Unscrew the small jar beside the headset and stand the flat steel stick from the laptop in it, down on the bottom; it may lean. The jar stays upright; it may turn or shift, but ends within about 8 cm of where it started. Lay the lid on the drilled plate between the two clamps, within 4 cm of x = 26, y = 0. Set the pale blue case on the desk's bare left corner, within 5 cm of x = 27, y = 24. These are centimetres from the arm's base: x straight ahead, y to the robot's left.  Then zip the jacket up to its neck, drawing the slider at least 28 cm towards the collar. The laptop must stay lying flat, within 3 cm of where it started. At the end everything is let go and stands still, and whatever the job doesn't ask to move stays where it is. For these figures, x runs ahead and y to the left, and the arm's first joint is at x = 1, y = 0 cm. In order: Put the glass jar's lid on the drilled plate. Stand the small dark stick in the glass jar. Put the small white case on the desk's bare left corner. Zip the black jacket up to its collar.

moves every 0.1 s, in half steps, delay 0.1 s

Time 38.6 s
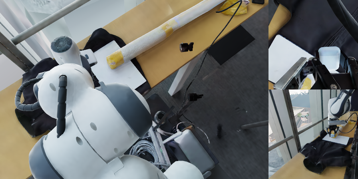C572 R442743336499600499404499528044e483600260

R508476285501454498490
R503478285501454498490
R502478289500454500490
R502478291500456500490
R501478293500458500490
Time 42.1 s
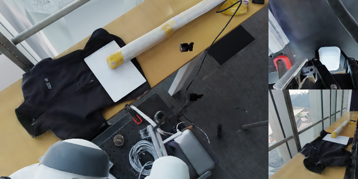C572 R433762242500600500410500456044e474596232

R498496499
hold
hold
hold
hold
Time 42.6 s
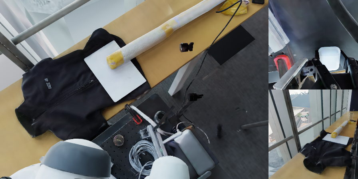C572 R433761242500600500410500456044e475595232

R500500500498500499522
R500500500498500499522
R500500500498500499522
R500500500498500499515
R499476502498500499506
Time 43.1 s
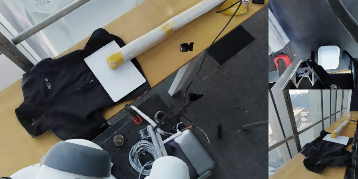C572 R433761242500600500410500456063e475595232

R501452504
R505424525501498498500
R510400543501496498500
R516396584501492498490
R523398622500490500490
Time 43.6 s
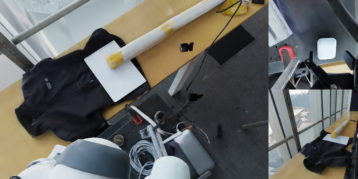C572 R432752245500600500410500456065e483590233

R528432653500490500489
R530464666498490499500
R527494670499492497493
R519512669497492497500
R510522671497492497493
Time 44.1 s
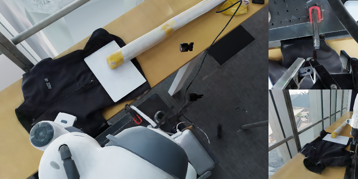C572 R437741274499600501413500450050e497585238

R507530674497492497500
R504536677497492497493
R503538679497490495500
R503544681497490497493
R501548680497492497500
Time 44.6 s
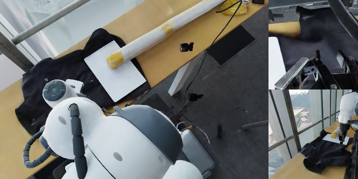C572 R442742308499600502416500445040e492590250

R499558680497492497500
R498568677494494498500
R493572659494494498500
R489576643494496500500
R482568607496496501500
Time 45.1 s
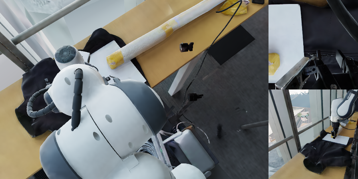C572 R446747336501600502418502442037e488599263

R478560579495496503500
R474546544
R474534523
R476524509
R478520504
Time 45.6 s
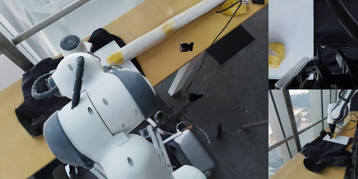C572 R446753348501600502419502441037e485607272

R480518502
R482520503
R486518504
R491516503
R495510503
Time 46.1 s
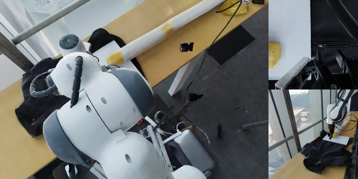C572 R444755348500600500419500441037e484609273

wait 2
R503494499
R503494499
R503494497
R501494496
R501496496
R501496496
R501496496
R501496496
R501496496
R501496496
